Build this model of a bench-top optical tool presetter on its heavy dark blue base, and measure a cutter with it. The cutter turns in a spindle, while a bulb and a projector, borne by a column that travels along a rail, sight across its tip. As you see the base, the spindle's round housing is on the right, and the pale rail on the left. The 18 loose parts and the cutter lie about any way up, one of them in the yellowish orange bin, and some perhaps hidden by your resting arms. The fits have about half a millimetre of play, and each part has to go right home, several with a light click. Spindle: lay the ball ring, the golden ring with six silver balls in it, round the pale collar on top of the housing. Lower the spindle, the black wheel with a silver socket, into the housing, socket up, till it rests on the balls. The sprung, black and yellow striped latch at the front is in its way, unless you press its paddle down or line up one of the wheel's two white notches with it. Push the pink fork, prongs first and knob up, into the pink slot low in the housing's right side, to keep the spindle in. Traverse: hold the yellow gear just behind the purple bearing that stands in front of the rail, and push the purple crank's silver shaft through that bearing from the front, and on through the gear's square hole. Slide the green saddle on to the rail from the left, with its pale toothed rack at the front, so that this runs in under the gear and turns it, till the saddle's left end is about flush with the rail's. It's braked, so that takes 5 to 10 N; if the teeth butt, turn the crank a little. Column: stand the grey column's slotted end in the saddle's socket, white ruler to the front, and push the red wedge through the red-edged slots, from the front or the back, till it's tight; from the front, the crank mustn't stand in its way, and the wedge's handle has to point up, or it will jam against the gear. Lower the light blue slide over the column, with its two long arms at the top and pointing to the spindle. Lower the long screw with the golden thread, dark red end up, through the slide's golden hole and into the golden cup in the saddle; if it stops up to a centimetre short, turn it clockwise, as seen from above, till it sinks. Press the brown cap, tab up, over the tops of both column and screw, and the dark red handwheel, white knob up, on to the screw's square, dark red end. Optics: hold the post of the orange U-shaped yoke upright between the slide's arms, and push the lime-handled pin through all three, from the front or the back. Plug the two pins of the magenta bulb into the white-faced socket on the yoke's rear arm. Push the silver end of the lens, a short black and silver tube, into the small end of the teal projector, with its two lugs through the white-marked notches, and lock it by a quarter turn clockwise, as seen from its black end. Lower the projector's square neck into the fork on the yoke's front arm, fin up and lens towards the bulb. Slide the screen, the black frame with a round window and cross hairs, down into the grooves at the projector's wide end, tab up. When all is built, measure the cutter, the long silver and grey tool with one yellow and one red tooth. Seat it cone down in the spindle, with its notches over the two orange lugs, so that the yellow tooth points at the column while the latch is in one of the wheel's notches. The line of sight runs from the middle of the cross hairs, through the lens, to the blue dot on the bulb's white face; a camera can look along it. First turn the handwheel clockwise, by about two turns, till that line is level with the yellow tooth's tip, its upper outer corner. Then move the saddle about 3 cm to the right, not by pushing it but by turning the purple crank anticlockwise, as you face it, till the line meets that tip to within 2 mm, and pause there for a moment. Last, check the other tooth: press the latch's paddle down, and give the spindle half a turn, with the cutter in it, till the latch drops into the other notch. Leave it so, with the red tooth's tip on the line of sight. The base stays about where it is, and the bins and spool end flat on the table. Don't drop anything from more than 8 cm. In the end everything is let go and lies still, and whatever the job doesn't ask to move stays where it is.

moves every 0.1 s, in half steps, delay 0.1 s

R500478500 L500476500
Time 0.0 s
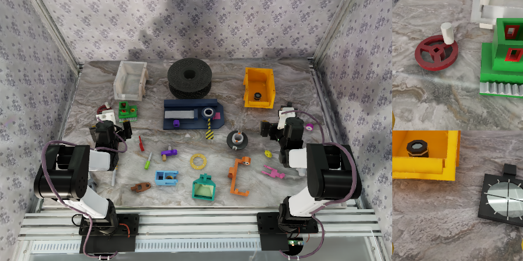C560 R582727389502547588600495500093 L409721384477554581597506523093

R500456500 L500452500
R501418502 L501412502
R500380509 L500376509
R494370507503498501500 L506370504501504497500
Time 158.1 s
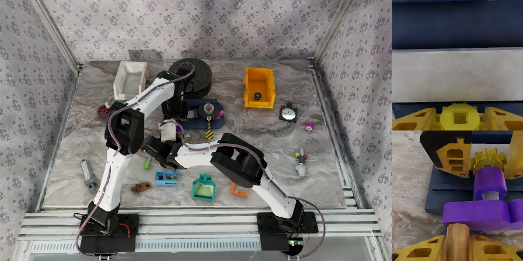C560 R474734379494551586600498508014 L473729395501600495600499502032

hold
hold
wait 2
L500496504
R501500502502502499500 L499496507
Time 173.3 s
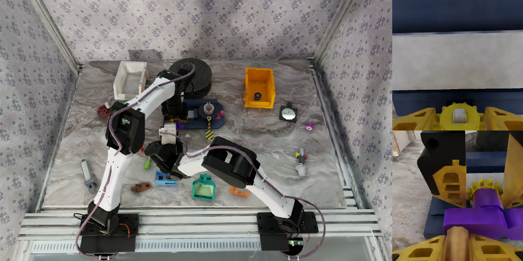C560 R474732384496526596600498505013 L473728393501600490600499501032

R500504496 L506506495
R501504497 L506506495
R501504497 L508506494
R501504497 L508506494
R501504497 L508506494
R502504499 L506506495
L506506495
R502504499 L508506494
R501504497 L508506494
L506506495
L506506495
L508506494
L506506495
L506506495
R502498505 L507504492
R503496512499502503500 L508504488
R502494514500502504500 L508504483
R502490519502502505500 L507504481
R502490519 L509504481
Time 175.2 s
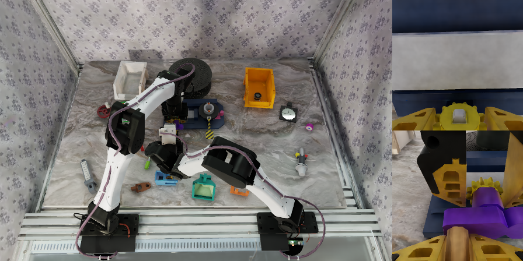C560 R474733383496526596600497505013 L473728393501600491600499501032

R504492518 L509502481
R504492518 L509504481
R504492518 L509506481
R504492518 L505506482
R504492518 L503504483497500497500
R503492516 L502504481
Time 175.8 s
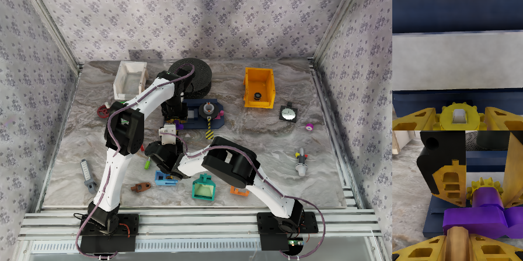C560 R474733383496526596600497505013 L473728393502600492600498501032

R503492516 L502502481
R503492516 L505502482
R503492516501502506500 L507504481494500501500
R502492514501502506500 L507504481494500501500
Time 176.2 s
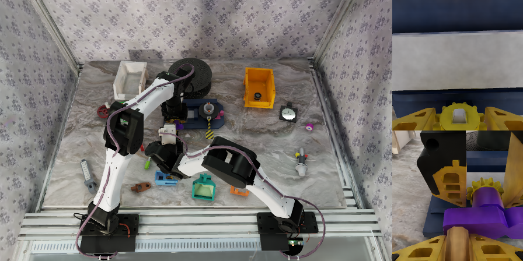C560 R474733384496527596600496506013 L473728393502600492600498501032

R502492514501502506500 L507504481494500501500
R502492514502502505500 L507504481494500501500
R502492514502502505500 L507504481494500501500
R502492514502502505500 L507504481494500501500
R502492514501504506500 L507504481494500501500
R502492514501504506500 L507504481494500501500
R502492514501504506500 L507504481494500501500
R502492514502502505500 L507504481494500501500
R502492514502502505500 L507504481494500501500
R502492514501504506500 L507504481494500501500
R502492514501504506500 L507504481494500501500
R502492514501504506500 L507504481494500501500
R505490515 L504504480494500507500
R506486517502502504500 L504504480494500516500
R506486517 L504502480493500523500
R506486517 L502502481493500527500
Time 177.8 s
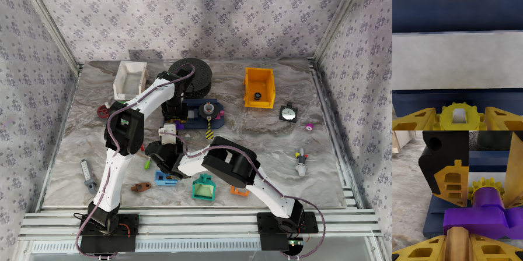C560 R474733384495527596600496506013 L473728393498600492600502502032

R506488517 L504502480494500520500
R506488517 L507502481495500513500
R506488517 L507504481494500507500
R506488517 L507506481494500505500
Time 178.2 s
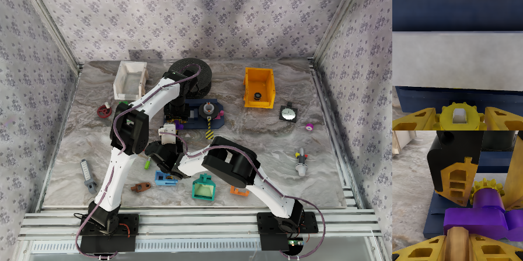C560 R474732384495526596600496506013 L473728393491599492600509502032

R506490517 L505504482495500504500
R506490517 L501504484495500504500
R506490517 L501504484494500505500
R506488517 L502502481494500505500
R506490517 L505502482494500505500
R506490517 L507504481494500505500
R506490517 L507504481495500504500
R506488517 L507504481495500504500
R506490517 L507504481495500504500
R506490517 L507504481495500504500
R506490517 L507504481495500504500
R506488517 L507504481495500504500
R506488517 L507504481495500504500
R506488517 L507504481495502504500
R506490517 L507504481495502504500
R506488517 L507504481495500504500
R506490517 L507504481495500504500
R506488517 L507504481495500502500
R506488517 L507504481495500502500
R506490517 L505504482494500505500
R504492518 L504502480492500506500
R504490518 L507502481492500506500
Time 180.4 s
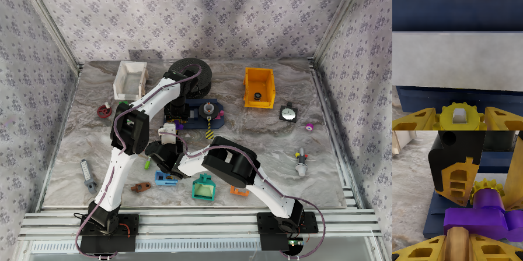C560 R474732384495526596600496506013 L473728393491599492600510502032

R504490518 L507500481494500505500
R503490516 L507502481494500505500
R504490518 L507504481495500504500
R504490518 L503504483495500504500
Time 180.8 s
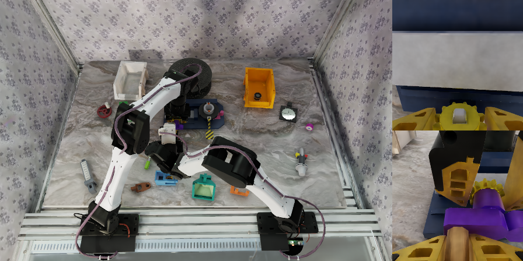C560 R474732384495526596600496506013 L473728393490599491599510502032

R504490518 L500502485495500504500
R503492516 L501502482495500504500
R503490516 L501500482494500505500
R504492518 L503502483495500504500
R504490518 L507502481495500504500
R503492516 L505502482495500504500
R504490518 L505502482495500504500
R504490518 L505502482495500504500
R504490518 L505502482495500504500
R504492518 L505502482495500504500
R503492516 L505502482495500504500
R504490518 L505502482495500504500
R503490516 L505502482495500504500
R503490516 L505502482495500504500
R504492518 L505502482495500504500
R504492518 L505502482495500504500
R504490518 L505502482495500504500
R504490518 L505502482495500504500
R504490518 L505502482493500510500
R504490518 L504502480493500514500
R504490518 L505500482493500514500
R504490518 L507500481493500510500
R504492518 L507502481494500507500
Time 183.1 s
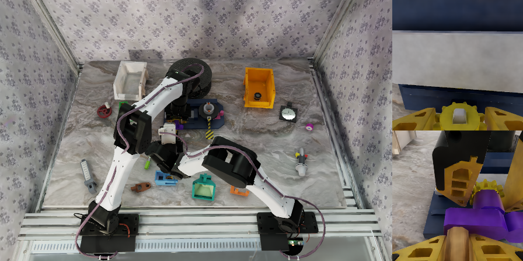C560 R474732384495526596600496506013 L473728393486599491599514502032

R504492518 L507504481495500504500
R504492518 L503502483495500504500
R504492518 L500502485495500504500
R504492518 L501502484495500504500
R504492518 L501500482494500505500
R504492518 L503502483495500504500
R504492518 L505502482495500504500
R504492518 L505502482495500504500
R504492518 L505502482495500504500
R504492518 L505502482495500504500
R504492518 L505502482495500504500
R504492518 L505502482495500504500
R504492518 L505502482495500504500
R504492518 L505502482495500504500
R504492518 L505502482495500504500
R504492518 L505502482495500504500
R504492518 L505502482495500504500
R504492518 L505502482495500504500
R504492518 L505502482495500504500
R504492518 L505502482495500504500
R501494508501502502490 L502500495498500501490
R499498498 L499498507501498497490
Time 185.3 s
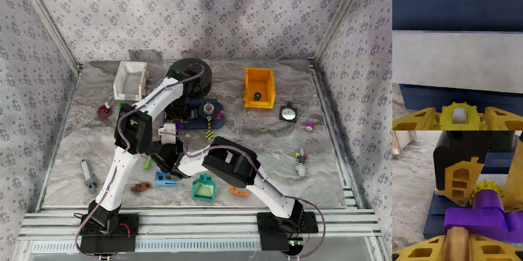C560 R474732384495526596600496506013 L473728393486599491599514502032

R501498502503502501514 L501498506
R502498505501502502505 L501498506
R502498505501502502517 L501498506501498497526
R503498507501502502511 L501498506501498497526
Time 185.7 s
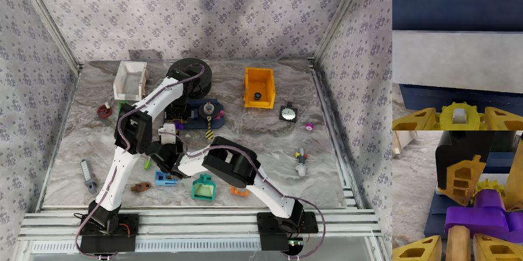C560 R473732384495527596600496506024 L474728392487599488599513502040

R503498507503502501508 L498498514504498500516
R506496508 L482496528511496504500
R506494508 L481496526511496504500
R505494506503504503500 L481496526511496504500
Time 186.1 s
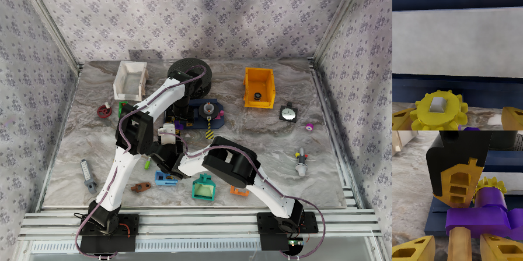C560 R473733383494527596600495507031 L476728390489598487599511500056

R505492496503504503500 L485492525509496505500
R502488486503504503500 L489486520509498505500
R502488486503504503500 L491486519509498505500
R498484477502504505500 L493478519508498503500
R495482469502502505500 L494474520510498502500
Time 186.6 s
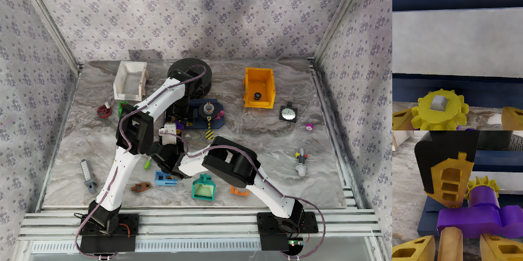C560 R475733384497526596600494505031 L476728390489598486599511500056

R491480467501500506500 L493474519510498502500
R487478462501498506500 L492474517508498503500
R485478458500496504500 L494470516509498505500
R486478454 L495468518508498503500
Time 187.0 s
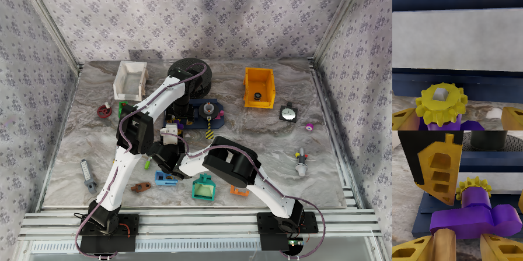C560 R476732383498526597600495503032 L477725391489599487599511500056

R486482449 L491472515509498505500
R484490450 L489480514507498506500
R486498454 L488486512507498506500
R484502455498494496500 L490490516509498505500
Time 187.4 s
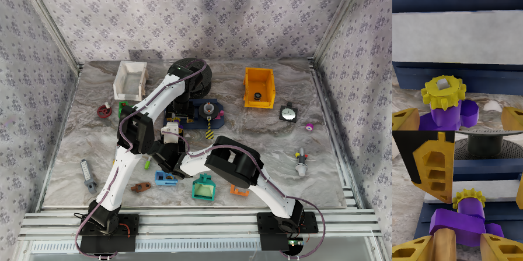C560 R477729383499524597600498501032 L477723391489598487599511501056

R484504455498494496500 L490490516508498503500
R482504455497494497500 L490490518508498503500
R474500457497492499500 L490492518508498503500
R473498460496490500500 L491492515508500503500
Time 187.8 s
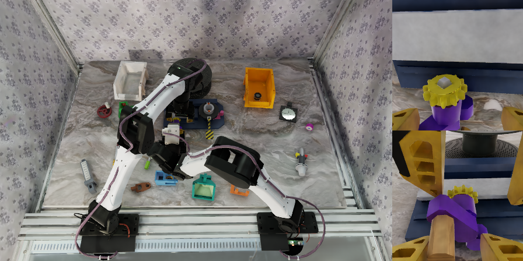C560 R477731380500525597600495501032 L477722391489599487599511501056

R476494471498492501500 L492494512506500504500
R488492488 L494494511506500504500
R496494500 L496496511505500502500
R499496503 L498498505
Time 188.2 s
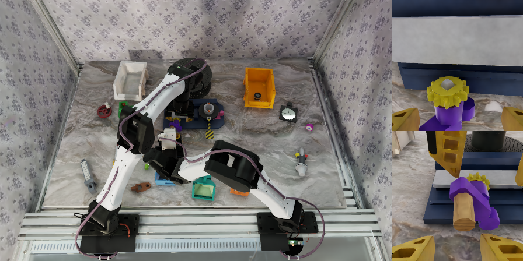C560 R475730378498525597600495504032 L476722392488599489599512501056

hold
hold
hold
hold
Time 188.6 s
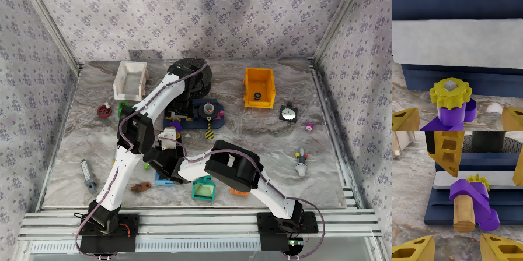C560 R475730378498525597600495504032 L476721392487599490599513501056

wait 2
R514488492 L492478486
R530476480 L485458472
R540472477496498500500 L466432465
R537472481 L456400472510498493500
R534482482493496499500 L446388472511498491500
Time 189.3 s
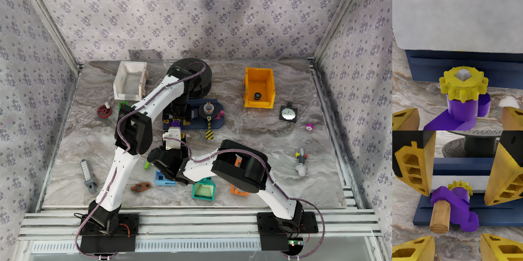C560 R481724375497526597600496504032 L472720387485598486599516501056

R523500487494496496500 L460414485511498491500
R529504487490496493509 L453432488507500492500
R535500486488496492509 L447444485503502492500
R548492485487496491505 L432438481501504493500
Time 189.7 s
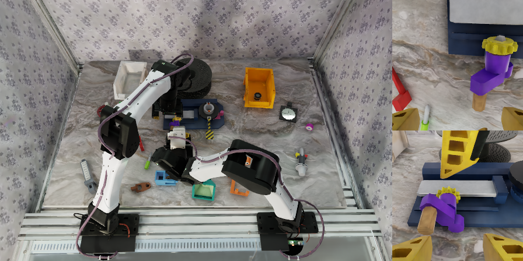C560 R485722373496529596600495506040 L464710384487598488599514505056

R534492489489496494500 L449438488505504491500
R542492490489496494508 L447436489506504489500
R553498487485494491508 L441442485504506489500
R565496484483494488505 L429444484501504488500
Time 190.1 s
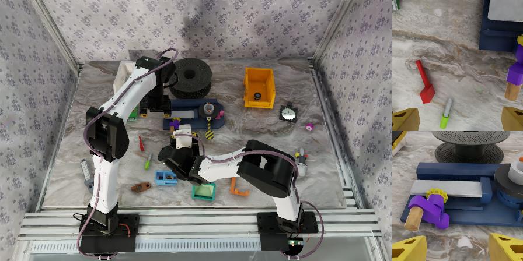C560 R492717370494533594599494509047 L453704384489599490599512507056

R545496488488496492500 L445450490503504488500
R547494487488494492509 L446458498503506488500
R558498482484490490508 L445470501502508486500
R574492479481490487500 L433474508502506486500
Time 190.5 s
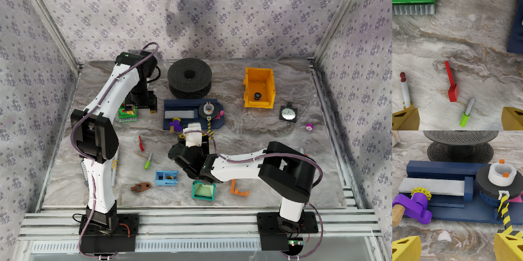C560 R500713367492538592599494511055 L442700386492599491599509510056

R552492489486492489500 L450474505503506488500
R549492487486488489509 L455482518505506487500
R555504481482486484509 L461490531507508486500
R571500478481484482505 L454498543509508485500
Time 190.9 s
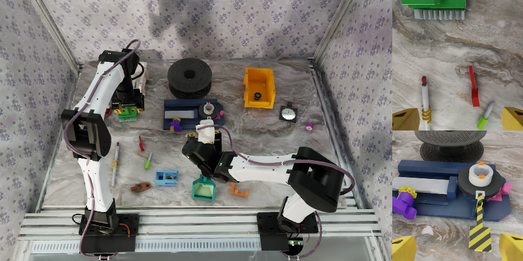C560 R509708365489543589599495515063 L431700387494599489599507512056

R551498486485486487500 L463498543509506487500
R550500484485484487509 L465514553508506488500
R553506482484482485508 L470528560505508487500
R568500480483480486500 L466538570507508486500
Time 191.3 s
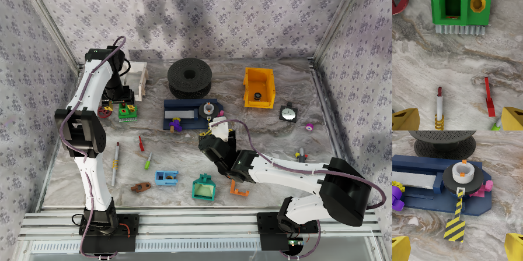C560 R521703363484548586598496520071 L421703394497600491599504514056

R548498485488482488500 L476528557508506488500
R545498484488478488509 L485528553508506490500
R552504483485476487509 L499530555508508490500
R567500483486474489505 L502536563508508490500
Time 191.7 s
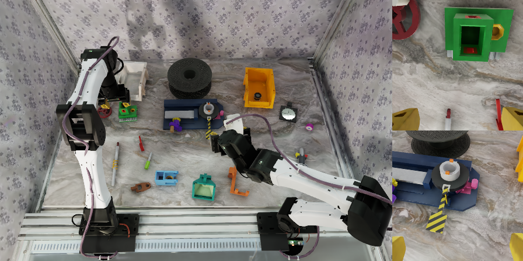C560 R529699362480551584597496525079 L417708399498600491599503514056

R569492486490472492500 L504540557507508490500
R563494484490466493500 L505538548507506490500
R553502487490464492500 L506528541507506490500
R551504492493460494500 L507512534507506492500
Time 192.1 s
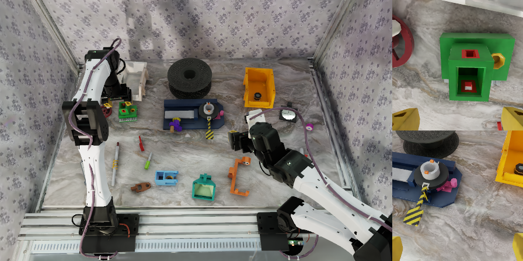C560 R545693362476551583596498529080 L416715405499600490599502514056

R542504496496456495500 L509504529507506492500
R527504496498458496500 L507498521507506492500
R508506503500458500500 L508498518507506492500
R496506511503458501500 L507498516506506493500
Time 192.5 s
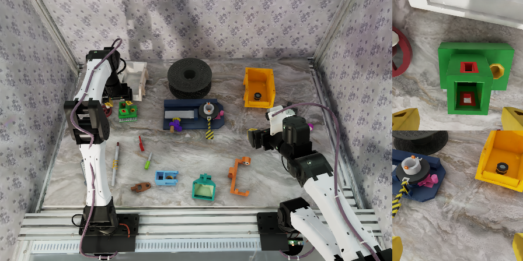C560 R557692363468552579592498538080 L416716407499600492599502513056

R495504518505464502500 L509498516505504491500
R496502520507470501500 L507498515504504494500
R486500517507472501500 L504502509502502495500
R480498520510478502500 L503504501
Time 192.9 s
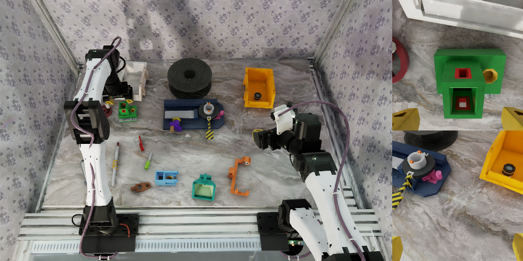C560 R559694364462553576589500545080 L417715408502600494599499511056

R479496525510482502500
R480498529510486502500
R484500532509488500500
R484500532509490500500
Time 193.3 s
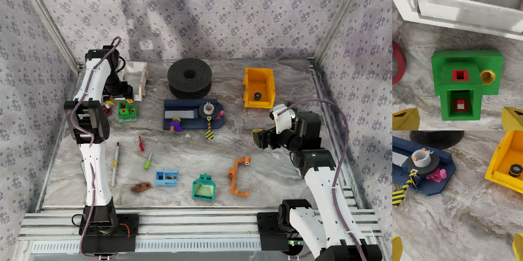C560 R558696366459553574588500548080 L417715409503600494599498511056

R485498531512490501500
R487496526512490501500
R488494521510490502500
R487492519509490500500
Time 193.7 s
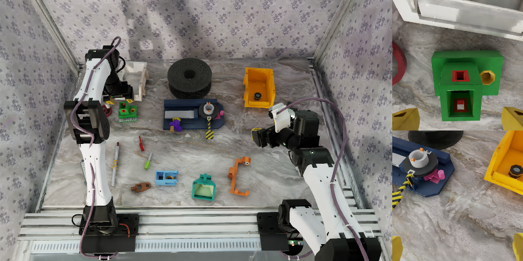C560 R558696368459552575588500548080 L417715409503600494599498511056

R486492517509490500500
R488492517509490500500
R488492517509492500500
R489492514507492501500
